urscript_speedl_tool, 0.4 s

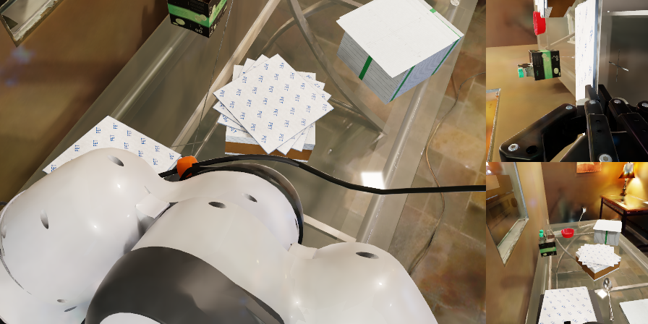R -242 697 275, 46 30 84, -15 96 -25, 6. Camera 801, 5 89 45, 100 -6 0

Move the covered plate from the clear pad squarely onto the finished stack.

speedl(in_tool([0.000, -0.001, 0.001, 0.00, 0.00, 0.00]), a=5)
rq_move(255)
